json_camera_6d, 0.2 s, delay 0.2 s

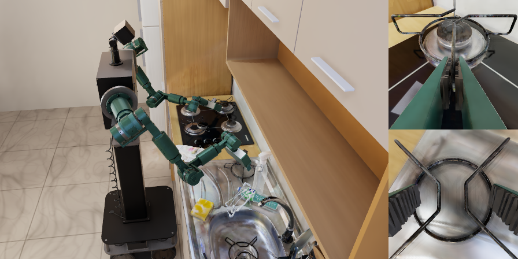R 273 192 1892, 40 55 74, 58 47 -66, 80. L 159 -149 2387, 50 15 85, 79 33 -52, 5. Camera 1273, 0 -83 -56
{"right": {"position": [0.273, 0.192, 1.892], "rotation": [0.711, -0.692, 0.129, 0.580, 0.472, -0.664], "gripper": 0.080}, "left": {"position": [0.159, -0.149, 2.387], "rotation": [0.360, -0.932, -0.045, 0.787, 0.329, -0.522], "gripper": 0.005}}

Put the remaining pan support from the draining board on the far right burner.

{"right": {"position": [0.275, 0.199, 1.899], "rotation": [0.711, -0.691, 0.130, 0.581, 0.472, -0.663], "gripper": 0.039}, "left": {"position": [0.158, -0.144, 2.388], "rotation": [0.360, -0.932, -0.044, 0.786, 0.328, -0.523], "gripper": 0.003}}
